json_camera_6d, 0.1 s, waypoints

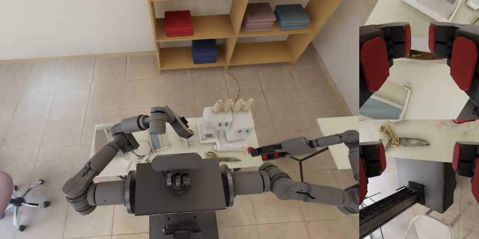R 491 223 1168, -65 33 68, 76 32 57, 106. L 56 69 1210, 33 24 91, 53 76 -39, 49. Camera 1280, -2 -46 -89
{"right": {"position": [0.491, 0.223, 1.168], "rotation": [0.030, -0.888, 0.459, 0.757, 0.320, 0.570], "gripper": 0.106}, "left": {"position": [0.056, 0.069, 1.210], "rotation": [0.783, -0.610, -0.124, 0.526, 0.755, -0.391], "gripper": 0.049}}

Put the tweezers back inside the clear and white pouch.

{"right": {"position": [0.491, 0.220, 1.167], "rotation": [0.035, -0.890, 0.455, 0.758, 0.320, 0.568], "gripper": 0.106}, "left": {"position": [0.054, 0.063, 1.202], "rotation": [0.784, -0.608, -0.127, 0.524, 0.757, -0.391], "gripper": 0.080}}
